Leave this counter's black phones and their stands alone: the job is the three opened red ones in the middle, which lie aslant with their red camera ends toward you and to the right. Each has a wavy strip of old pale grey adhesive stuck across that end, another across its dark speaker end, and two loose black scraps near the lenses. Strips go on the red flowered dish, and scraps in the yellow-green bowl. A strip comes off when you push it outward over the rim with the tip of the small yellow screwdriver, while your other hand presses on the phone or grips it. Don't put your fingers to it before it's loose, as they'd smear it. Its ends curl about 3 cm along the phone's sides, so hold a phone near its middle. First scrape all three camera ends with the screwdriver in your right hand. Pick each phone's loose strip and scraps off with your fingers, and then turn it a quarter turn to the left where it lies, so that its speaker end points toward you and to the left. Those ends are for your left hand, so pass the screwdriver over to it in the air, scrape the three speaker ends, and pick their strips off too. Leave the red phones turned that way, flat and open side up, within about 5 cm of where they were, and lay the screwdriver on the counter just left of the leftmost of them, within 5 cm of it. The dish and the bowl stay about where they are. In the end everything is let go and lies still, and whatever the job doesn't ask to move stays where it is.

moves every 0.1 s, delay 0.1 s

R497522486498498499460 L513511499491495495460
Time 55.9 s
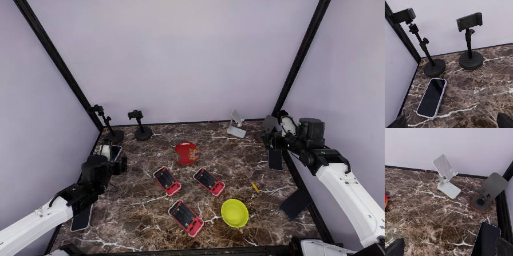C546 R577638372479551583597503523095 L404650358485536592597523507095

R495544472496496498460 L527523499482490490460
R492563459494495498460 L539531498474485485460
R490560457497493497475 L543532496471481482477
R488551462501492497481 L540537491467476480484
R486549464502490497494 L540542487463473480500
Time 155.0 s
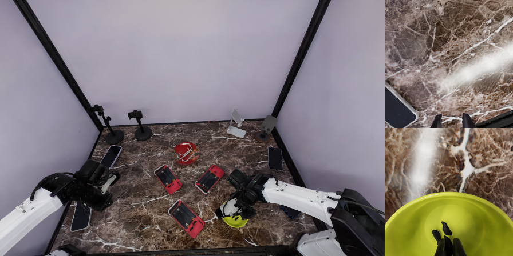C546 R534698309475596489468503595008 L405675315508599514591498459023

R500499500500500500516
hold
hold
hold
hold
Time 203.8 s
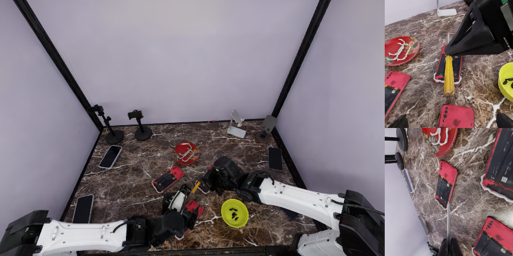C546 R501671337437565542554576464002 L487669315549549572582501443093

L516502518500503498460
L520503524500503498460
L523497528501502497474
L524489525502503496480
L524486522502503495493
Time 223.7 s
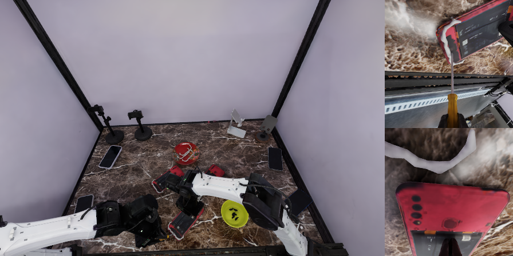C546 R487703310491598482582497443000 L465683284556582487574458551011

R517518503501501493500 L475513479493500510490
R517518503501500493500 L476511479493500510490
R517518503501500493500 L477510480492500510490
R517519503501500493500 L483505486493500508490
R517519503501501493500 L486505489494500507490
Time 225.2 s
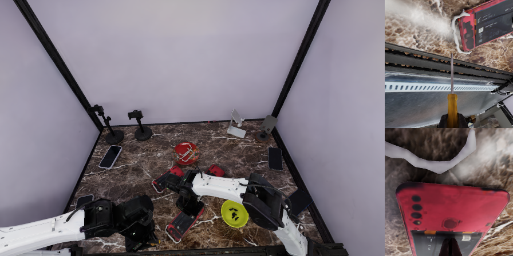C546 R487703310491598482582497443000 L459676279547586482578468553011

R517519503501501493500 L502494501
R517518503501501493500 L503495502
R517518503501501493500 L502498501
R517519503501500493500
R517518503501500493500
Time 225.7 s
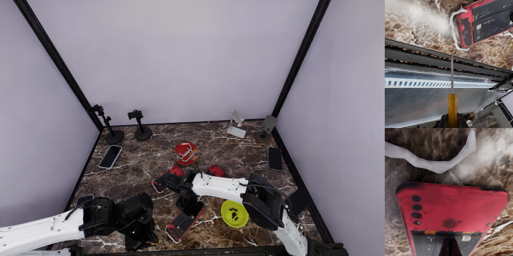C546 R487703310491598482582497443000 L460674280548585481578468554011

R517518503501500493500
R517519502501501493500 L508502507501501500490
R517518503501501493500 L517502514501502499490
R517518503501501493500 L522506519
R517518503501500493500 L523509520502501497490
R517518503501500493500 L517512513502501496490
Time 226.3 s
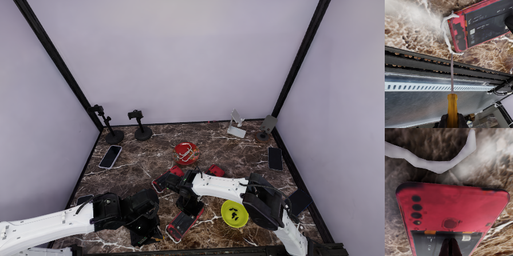C546 R487703310491598482582497443000 L464677284547586480578470554011

R517518502501500493500 L512512508502500496490
R517519503501501493500 L508511504502500496490
R517519503501501493500 L503515501
R517518503501501493500 L499519499
R517518503501500493500 L496520498500500501490
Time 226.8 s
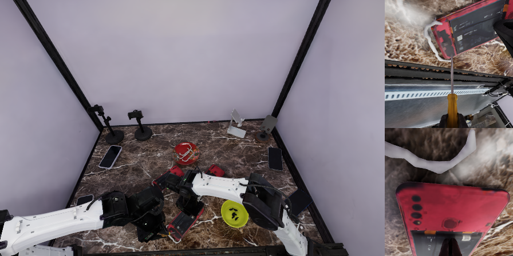C546 R487703310491598482582497443000 L467679286550585482577466554011

R517518503501500493500 L496517498
R517518503501500493500 L495515497500500502490
R517519502501501493500 L493514495
R517518502501501493500 L491513493
R517518503501501493500 L489513493
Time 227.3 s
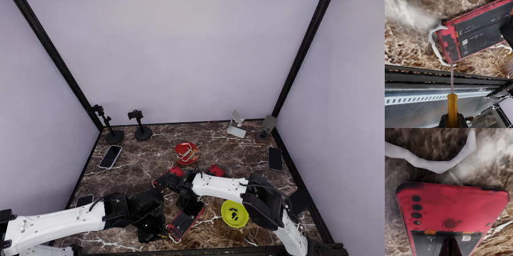C546 R487703310491598482582497443000 L466681286549585482577467554011

R517518503501501493500 L489511492
R517518503501500493500 L487514491
R517518503501500493500 L486516489
R517518503501501493500 L485519488499500503490
R517519503501501493500 L484521487498500504490
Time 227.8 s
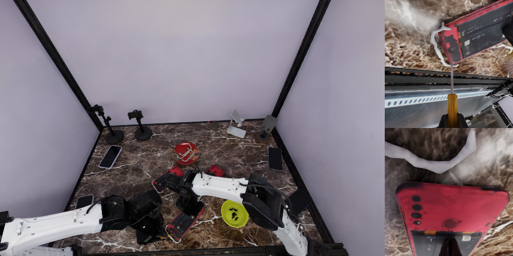C546 R487703310491598482582497443000 L465682285552584483576464553011

R517519503501501493500 L483520485498500506490
R517518503501500493500 L481519483497500506490
R517519503501500493500 L479518481497500507490
R517518502501500493500 L477518481497499507490
R517518502501501493500 L477516481497499508490
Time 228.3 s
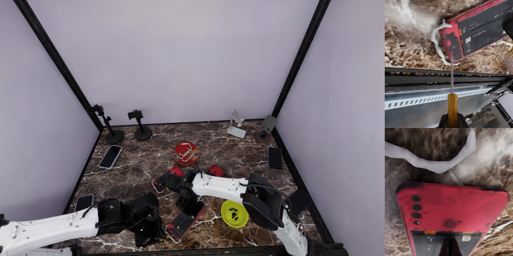C546 R487703310491598482582497443000 L465683283554583483576461552011

R517518503501501493500 L477515482497498508490
R517518503501501493500 L481509487498498506490
R517518503501501493500 L481507488498498506490
R517518503501500493500 L483507491499498506490
R517519503501501493500 L486506493499498505490
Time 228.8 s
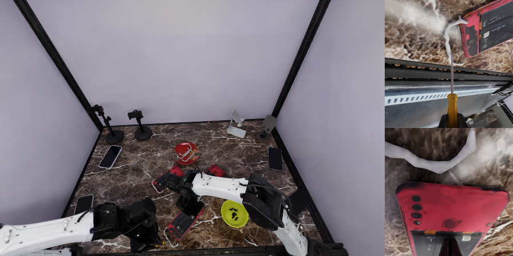C546 R487703310491598482582497443000 L461683280551584481577465553011

R517519503501500493500 L491497497500498504490
R517518502501500493500 L494487500500498503490
R517518503501500493500 L497476502500498503490
R517518503501501493500 L500467505
R517519503501501493500 L499475504
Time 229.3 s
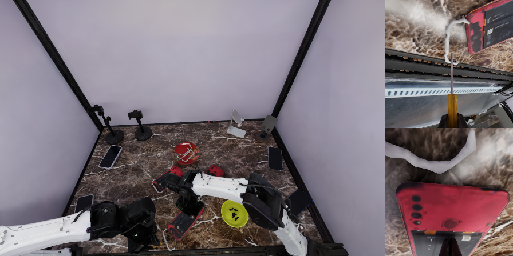C546 R487703310491598482582497443000 L460679279549585480578468553011

R517518503501501493500 L495488501
R517518503501500493500 L492500499500499503490
R517519502501500493500 L493501500
R517518502501500493500 L496500501
R517518502501501493500 L497499501
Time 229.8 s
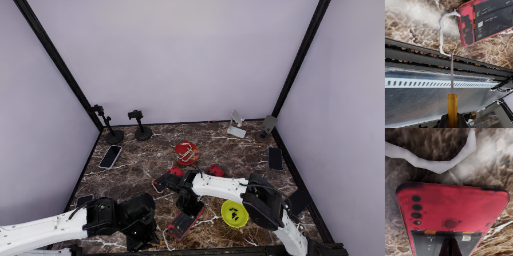C546 R487703310491598482582497443000 L460675279548586480579469553011

R518518503501501493500 L498499501
R518518503501501493500 L498499501
R517518503501501493500 L498500501
R517519503501500493500 L499502501
R517519503501500493500 L499503501
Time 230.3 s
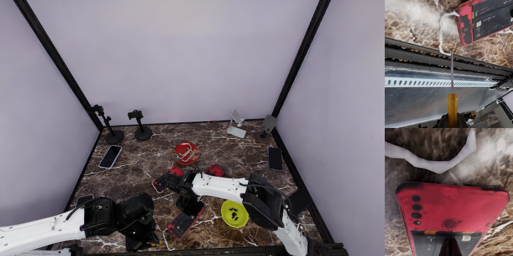C546 R487703310491598482582497443000 L460674279548585480578468553011

R517518503501500493500 L499503500
R517518502501501493500 L499502500
R517519502501501493500 L499502500
R517518503501501493500 L499502500
R518519503501501493500 L499502499
R518519503501501493500 L499502499
R517518503501500493500 L499502499
R517518502501500493500 L499502499
R517518502501500493500 L499502500
R517518503501501493500 L499502500
R517518503501501493500
R517518503501501493500
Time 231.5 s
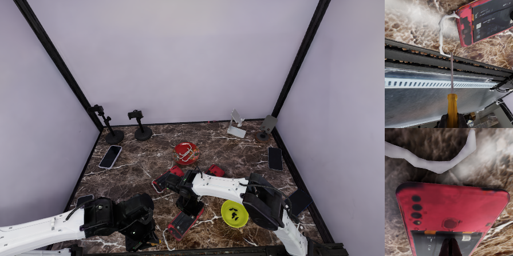C546 R487703310491598482582497443000 L460674279548586481578468553011

R517519503501500493500
R517519503501500493500
R517518503501500493500
R509503502500500497500 L495491519499499499490
R500487501500500500500 L489482537
R497469508503499501500 L483482560498499498490
R493452516506498502500 L483482570498503496490
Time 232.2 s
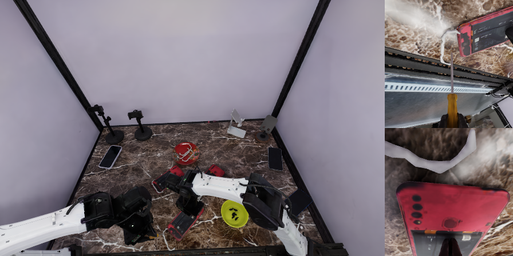C546 R487702310491598482582498443000 L456674287548586483575470559011

R486460537513493504500 L481488571497506495490
R485476554519490503500 L480492569497509494490
R484496567524487502500 L481491568497510493490
R484508576526486501500 L482489569498510492490
R482508581529485502500 L485495559498510492490
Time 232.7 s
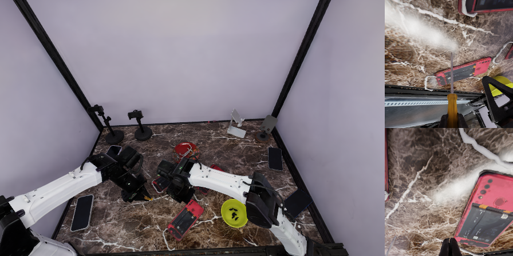C546 R476690323482598498586515451000 L446673320550585483570471565011

R475500585531484506500 L488501547498509493490
R473494580531485508500 L493502527498509494490
R473492575529486508500 L499499517499508494490
R479492561524489506500 L503494508500507494490
R483492550520491505500 L505490503500505494490
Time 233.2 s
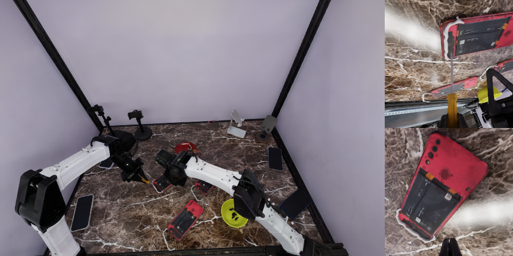C546 R466693348473594522590533473000 L439676338551583479572471563011

R491492534514495503500 L506490500500504495490
R495491524510497502500 L506491500500503495490
R498491519508499502500 L505491501500502495490
R499492517507499502500 L506491501500502496490
R501494515506500501500 L505492501500502496490
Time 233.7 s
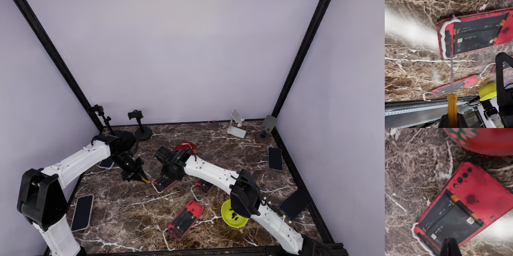C546 R463693355468590528591538482000 L440676338553582478573469561011

R501494515506500501500 L504495500
R502495513505501501500 L502498498
R502496510503501501500
R502498505
hold
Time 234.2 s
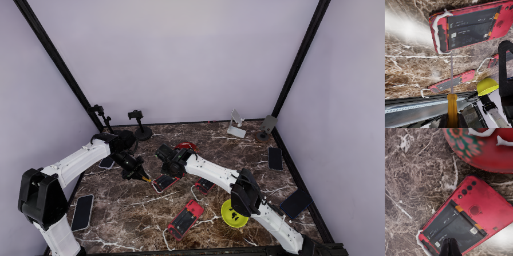C546 R463691359467588533590540484000 L441674338555580477573467560011

R500500497
R500498497
R499496498
R499496498
R499496498
R499496498
R499496499
R500496499
R500496499
R500496499
R500496499
R500497500
R500497500
R500497499
R500497499
R500512501 L501507504502499500490
R501528504 L503513508503499500490
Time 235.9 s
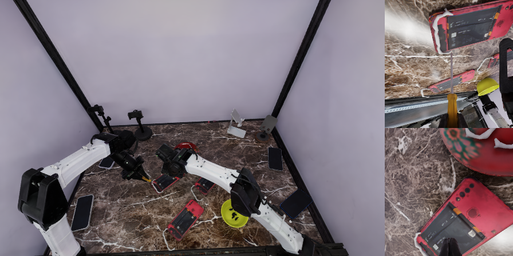C546 R463692359468589533590539483000 L441674338555580477573467560011

R500532504 L502518507
R497529504 L501522503
R499524504500499500500 L499522499
R504527501498499497500 L498520499499499501490
R511534497496499494500 L498517499
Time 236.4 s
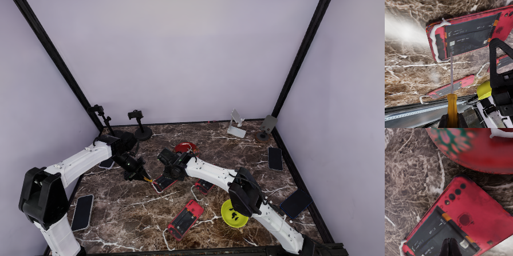C546 R464699358469589532591538483000 L441679340556580479573465559011

R516542495494500491500 L498516500
R521550492492500488500 L498514498498499501490
R523552491491500487500 L498512497
R520550492492500488500 L494511494
R518546492493500489500 L490510490498499502490
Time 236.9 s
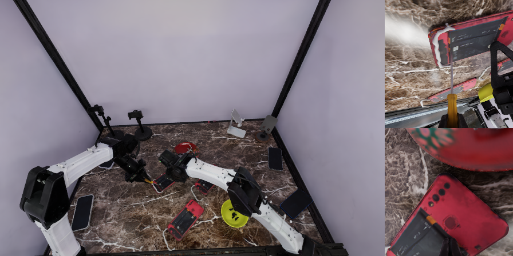C546 R467703357472591530592534482000 L441681339556580479573465559011

R518546492493500489500 L488509489
R518546493493500489500 L486510487498500503490
R518546493493500489500 L484511485498501504490
R518546493493500489500 L482512484498501505490
R517546492493499489500 L481512482497501506490
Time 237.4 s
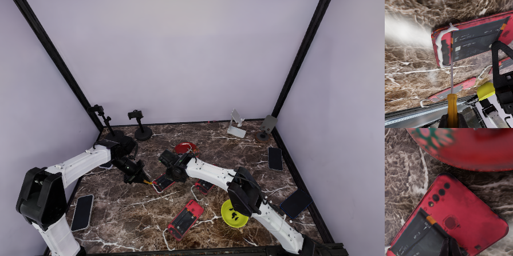C546 R467703357472591530592534482000 L440682339560578480570461560011

R517545492493499489500 L480513481497501506490
R517545493493500489500 L480512481497501506490
R517545493493500489500 L480511481497501507490
R517545492493500490500 L478510480496500508490
R517545492493500490500 L477510478495500509490
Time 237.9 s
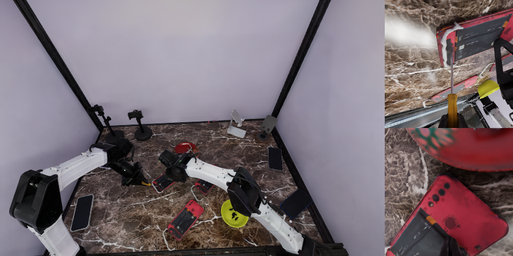C546 R467703357473591530592534482000 L438683337561577482570458558011

R517545492493500490500 L476509477494500509490
R517545492493500490500 L476509475493500509490
R517545492493500490500 L477509474493500509490
R517545492493500490500 L477509473492501509490
R517544492493499490500 L478508474492500509490
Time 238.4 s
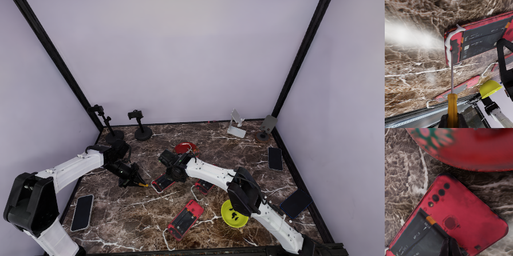C546 R467703357473591530592534482000 L435683336561577484569457558011

R517544492493499490500 L479508475492500509490
R517544492493499490500 L482506478493501508490
R517544492493500490500 L487501484496501506490
R517544492493500490500 L490492486496501506490
R517544492493500490500 L493483488496501505490
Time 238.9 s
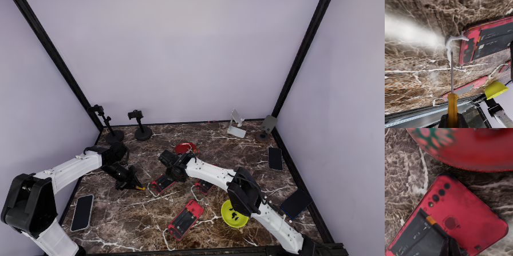C546 R467703357473591530592533482000 L432684333559579481571462560011

R517544492493500490500 L495472491497501505490
R517544492493500490500 L499463497499500504490
R517544492493500490500 L499469498
R517544492493500490500 L499479495
R517544493493500490500 L498488491
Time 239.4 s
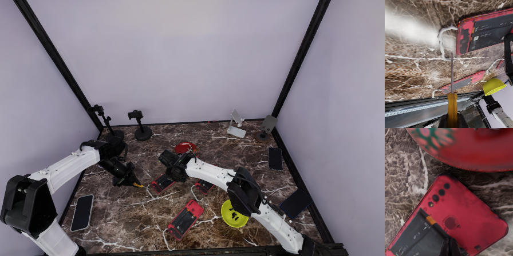C546 R467703357473591530592533482000 L432677333557580479572465561011

R517544492493500490500 L499491493
R517544492493500490500 L499492495
R517544492493500490500 L500492497
R517544492493500490500 L500493499
R517544492493500490500 L500496501
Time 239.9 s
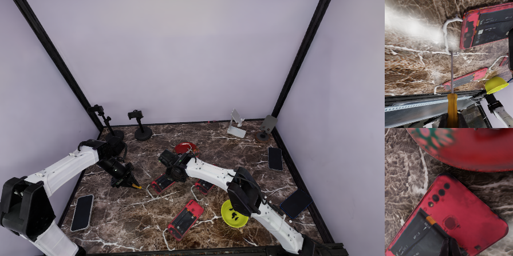C546 R467703357473591530592533482000 L431675331555580478572467561011

R517544492493500490500
R517544492493500490500 L500502501
R517544492493500490500 L500502501
R517544492493500490500 L500502501
R517544492493500490500
R517544492493500490500
R517544492493500490500
R517544492493500490500
R517544493493500490500
R517544492493500490500
R517544492493500490500
R517544492493500490500
R517544492493500490500
R517544492493500490500
R517544493493500490500
R517544492493500490500
R517544492493500490500
R508515497497500495524 L492494498508505504490
R500487501500500500524 L484487495517510508490
R496470496503496499520 L474486491527516513490
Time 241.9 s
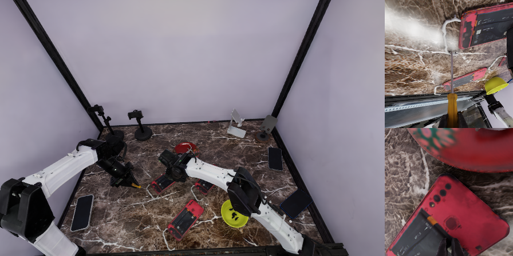C546 R466702358472591530592534482014 L431674331553582479573467560011

R493456491505492497500 L468486487534521515490
R479460481513481495500 L464492484537523518490
R467468473520471494500 L463498487538524520490
R459484460524463491500 L462502491539524521490
R452484456526459491500 L463501495540525521490
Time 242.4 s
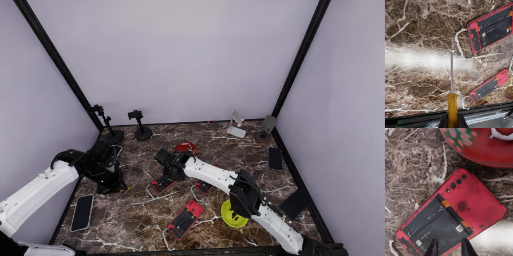C546 R465697353475591532596527498024 L420670325536593503589465529011

R448474464529458495500 L463500498541524521490
R447465473531459499500 L464498500541524521490
R452466479530463500500 L467497502538522520490
R454466481528466501500 L470496504535520519490
R460464486524473503500 L478496507528516516490
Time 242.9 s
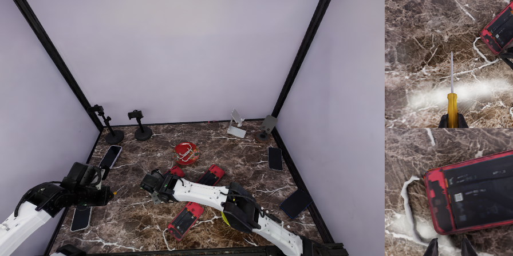C546 R451700336469587538586508551024 L408670319521591537598481491011

R465465490519479504500 L483498507522513513490
R475467496514487505500 L490498509515508509490
R480468501511492506500 L494499509510505506490
R483469503508496508500 L496499509507502504490
R483470502507498508500 L497500508505501503490
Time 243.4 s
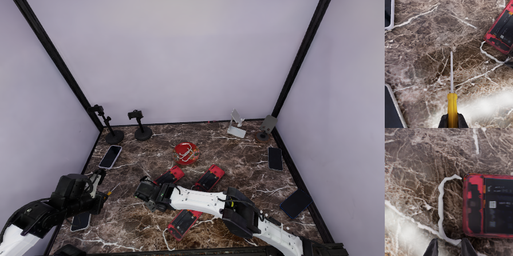C546 R445699332463583541573498568024 L404669319517584551597495475011

R484471502506498509500 L497501507504500503490
R485471502506499509500 L497501506504500502490
R485472501505499508500 L497501505503500502490
R489476499504499506500 L498500504
R493484499502500504500 L499498503
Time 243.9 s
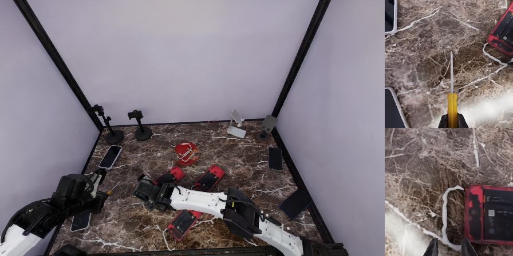C546 R443695332459580544572498569024 L403669320516583553597498474011

R496491500
R498496501
hold
hold
R502502501
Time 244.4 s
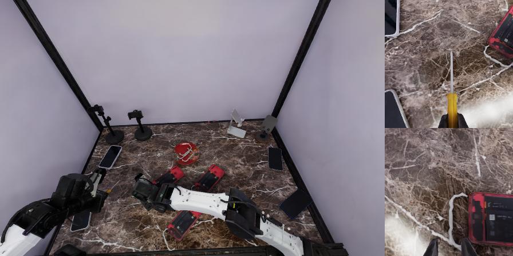C546 R441691332456578545572500570024 L403669321515583554597499474011

R502504500
R502504500
R502504500
R503504500
R503505500
R503505500
R502505500
